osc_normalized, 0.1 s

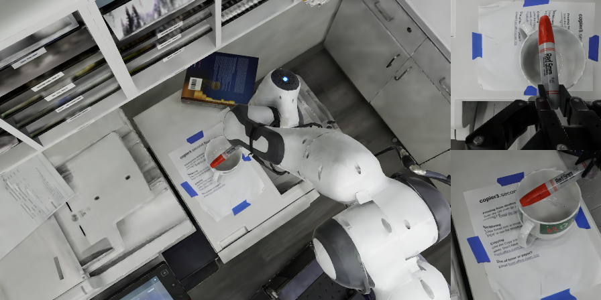R 585 -130 171, 4 31 -95, 99 -16 -1, 20. Camera 367 139 1391, 19 -17 -97, -67 -74 0

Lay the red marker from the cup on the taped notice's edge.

[-0.067, 0.032, -0.042, 0.075, -0.017, -0.001, 0.99]
